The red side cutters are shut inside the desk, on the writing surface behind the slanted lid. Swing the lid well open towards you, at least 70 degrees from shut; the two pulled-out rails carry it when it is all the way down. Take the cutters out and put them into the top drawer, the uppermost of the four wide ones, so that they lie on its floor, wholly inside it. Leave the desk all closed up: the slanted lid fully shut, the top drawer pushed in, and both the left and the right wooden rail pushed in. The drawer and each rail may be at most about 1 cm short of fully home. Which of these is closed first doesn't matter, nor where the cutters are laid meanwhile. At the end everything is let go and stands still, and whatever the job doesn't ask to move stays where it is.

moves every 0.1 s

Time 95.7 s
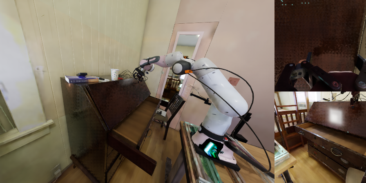C518 R503554517460590519419456539087e592488402

R496492508
R499493508
R500500500500500500500
R500500500
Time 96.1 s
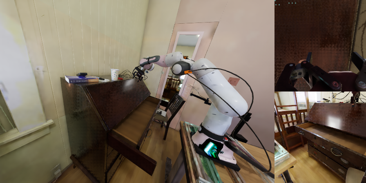C518 R502552518460590519419456539086e591489403

R499504499
R498504498
R498503499
R498503499
R498502499
R504491496
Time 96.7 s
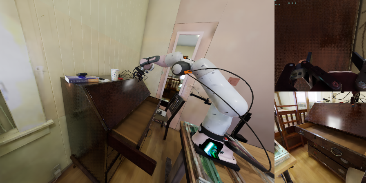C518 R502552518460590519419456539086e592489403

R509479493
R512472489499501500500
R513468485497502500500
R509471479493505501490
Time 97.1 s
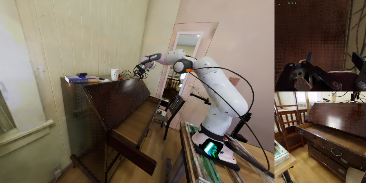C518 R504545517459589519420455540085e593485401

R504475474490508501490
R497481470486512502482
R491485467483515503490
R488487467482517504481
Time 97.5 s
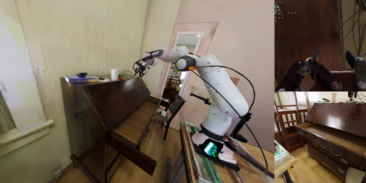C518 R503539509459590513427459555065e594481398

R485487469482517504490
R483486468481518505482
R480484468481519505490
R478484468481519505482
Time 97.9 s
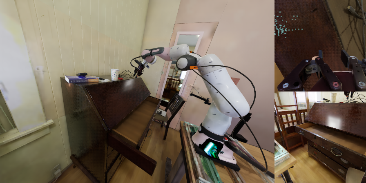C518 R499536501458590505439467572045e594480396

R476484468482520505490
R474486469483520505481
R473487469484520505490
R472489470485519504491
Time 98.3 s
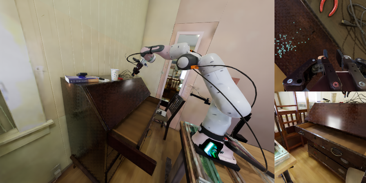C518 R491532491454589500460479589024e592479394

R471491470486519504500
R470493471488519503500
R469494472490519503500
R468495474491519503500
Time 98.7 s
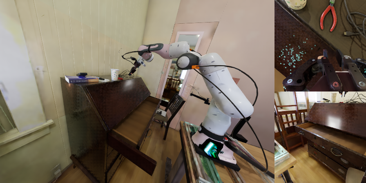C518 R482531483452588499478489597024e589478390

R469496476492518503500
R473497479493516503500
R482497487496511502500
R485498491496510502500
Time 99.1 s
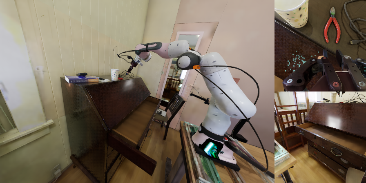C518 R474530476451587500492495600024e587478387

R487498493497509502500
R487499494497508502500
R486500493498507502500
R487500494498507502500
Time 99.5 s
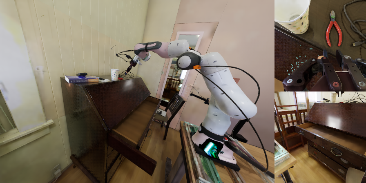C518 R471530474451587502499498600024e586478385

R487501495498506501500
R488501496498506501500
R488501497499505501500
R489501499500504501500
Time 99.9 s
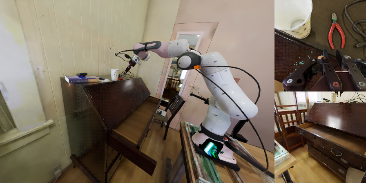C518 R469529472451587502503500600024e585478384

R491501500500503501500
R492502502
R494502503
R494502504
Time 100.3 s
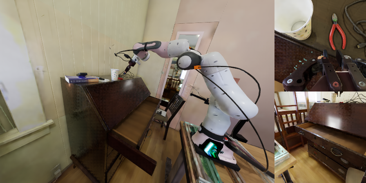C518 R468529471451587502505501600024e585478384

R494502503
R494501502
R494500501
R495499501
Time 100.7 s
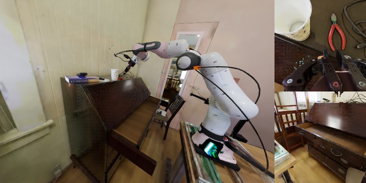C518 R467530472451587503506500600024e584479384

R497498501
R498498501
hold
hold
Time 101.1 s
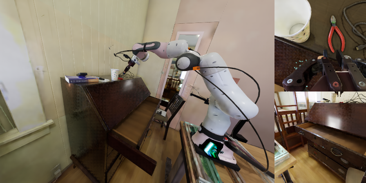C518 R467530472450587503506500600024e583480384

hold
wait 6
R492508502
R483514503499498500500
R475521505499497500500
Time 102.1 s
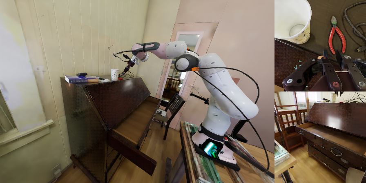C518 R465531472450587502505500600024e582483386

R471524507500496500500
R472525508
R476523507
R482515505
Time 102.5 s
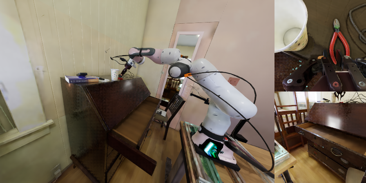C518 R458540473451587501503500600024e578493390

R487511503
R490507502
R492506501
R495503501
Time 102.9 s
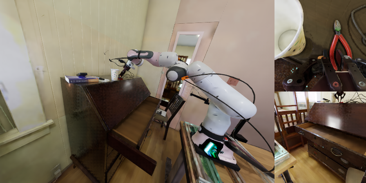C518 R455543474451587502503499600024e576499392

R496504501
R497505500
R497504500
R498505500
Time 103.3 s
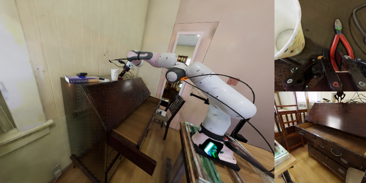C518 R455545474451587501503500600024e576500393

R498506500
R498506500
R498506500
R498506500
R498506500
R498506500
R498506500
R500506500
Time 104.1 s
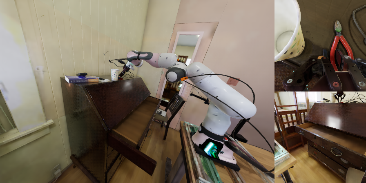C518 R454545474450587502503500600024e576500393

R501506500
R501506500
R502506500
R502506500
R502506500
R502506499
R502506499500499499476
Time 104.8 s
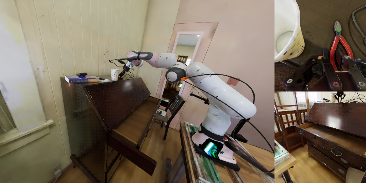C518 R454545474449586502503500600023e576500393

R502506499500499499476
R502506499499499499479
R502506496499498499489
R502506496499498498490
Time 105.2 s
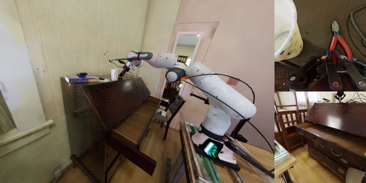C518 R454545475449586502504500600010e576500393

R502506496499498498490
R502506496
R502506496
R502506496
R502506496
R504497495
R507488493
R514479492499497498490
R521471490499496498490
R534470488499494499490
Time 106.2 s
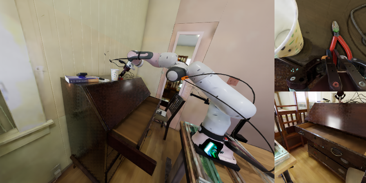C518 R456544475450586501502500600010e577498392

R546471485499491499490
R545475484499491499490
R549479482499491500490
R552482481499490500490
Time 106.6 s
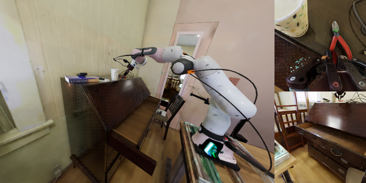C518 R467541473451587496493500600010e582486389

R555485481500489501490
R558487483500489501490
R559489484500488502490
R556490486500489502490
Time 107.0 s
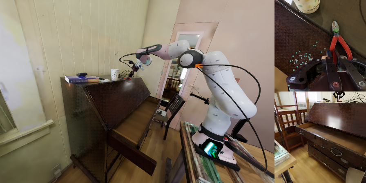C518 R481542471453588490481501598010e589475385

R555493488500488502490
R554495490500487502490
R554497491500486502490
R554500493499485502490
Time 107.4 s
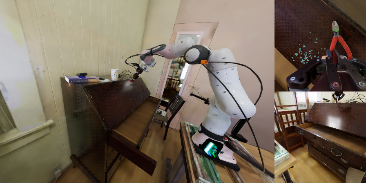C518 R495547470454588485469500595010e595469384

R553502494499485502490
R552503495499484502490
R541498496499488503490
R539499497499488503490
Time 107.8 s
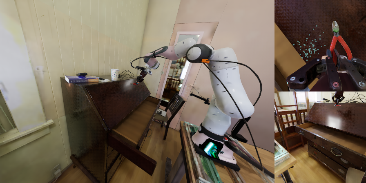C518 R508553470457588478456501590010e599467385

R539501498499486503490
R542505499499485502490
R536501500500488502490
R537503502500488502490
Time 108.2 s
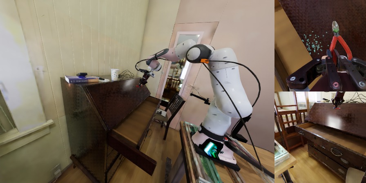C518 R519559470460587472444501583010e601467387

R538506502500486501490
R542509503500485501490
R535505505500488500490
R537508506500488500490
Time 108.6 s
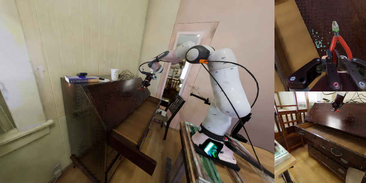C518 R528564470462586466434500575010e602467389

R539510507501486499490
R544513507501484499490
R538509507501487498490
R538511507501487498490
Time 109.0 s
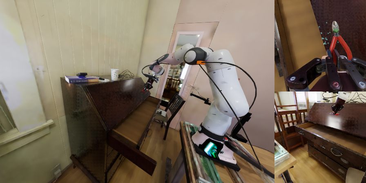C518 R537570470465586462426500567010e603469392

R539514507501487498490
R542518507501485498490
R537513507501488498490
R535516508501488498490e506507513
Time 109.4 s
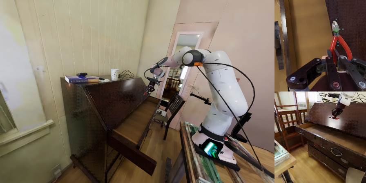C518 R547579471470586458418499557010e603472395

R534519507501488498490e505508513
R533522507500488498490
R529528507501490498490
R526532508501491498490
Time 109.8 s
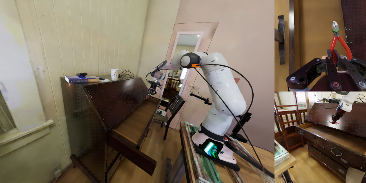C518 R555589471474585455413499548010e603475399

R521530508501493498490
R515532509502495498490
R511534510502496498490
R507533510502497499490
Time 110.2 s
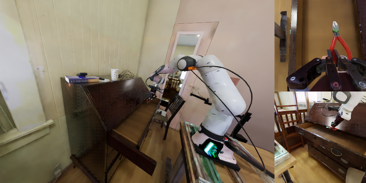C518 R559602471478585453410501544010e601480403

R505522510
R503517512
R500512513
R499510515
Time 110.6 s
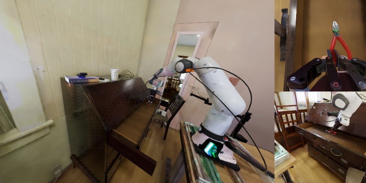C518 R560611470479586453410502543010e599485406

R499508515
R499507515
R498504515
R498502514
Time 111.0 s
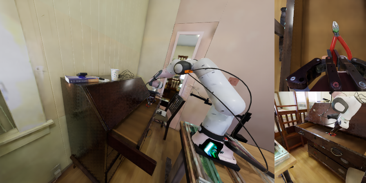C518 R560616470479586453410502543010e599487407

R498501514
R498500514
R498500515
R498498515
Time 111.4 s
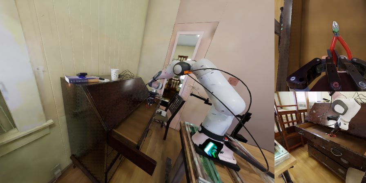C518 R560619470479586453410502543010e598489408

R499495515
R499492515
R498491514
R498490514
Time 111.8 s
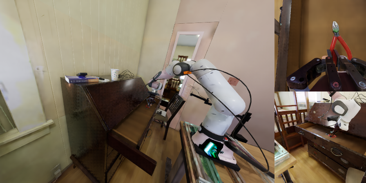C518 R560620470479586453410502543010e598490408

R498490514
R499492512
R500494507
R500497502
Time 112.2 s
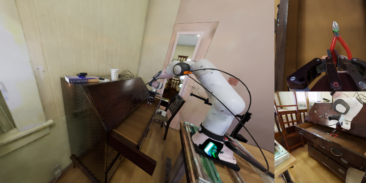C518 R560618474478587455410500544010e599490409

R500499498
R500499496
R500500497
R501500498
